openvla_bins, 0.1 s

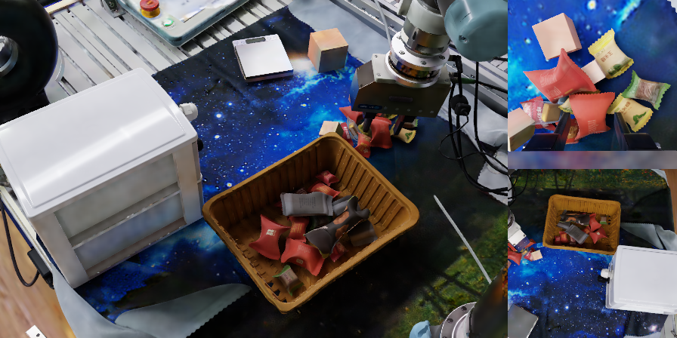R 233 -75 943, -10 60 79, 99 10 5, 49. Camera 724, 1 -61 -79

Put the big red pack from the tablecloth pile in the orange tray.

128 128 128 128 128 128 103
